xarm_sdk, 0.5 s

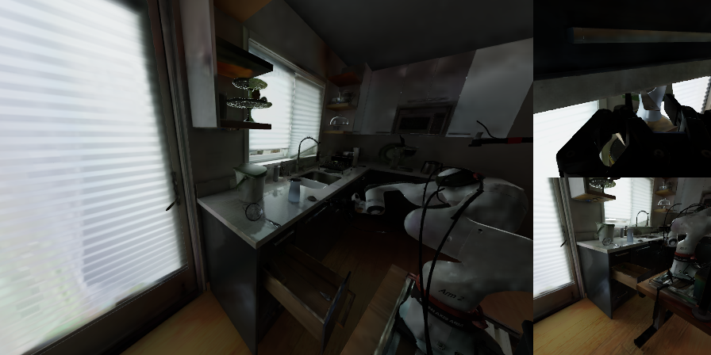R 577 -341 -3, 79 62 1, -62 79 0, 45. Camera 63 627 469, 76 -58 -29, -60 -80 3
arm.set_servo_cartesian([577.0, -340.7, -3.5, 24.6, 89.6, 62.7])
arm.set_gripper_position(433)

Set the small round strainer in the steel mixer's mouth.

arm.set_servo_cartesian([580.0, -337.1, -4.8, 167.5, 89.6, 206.2])
arm.set_gripper_position(57)
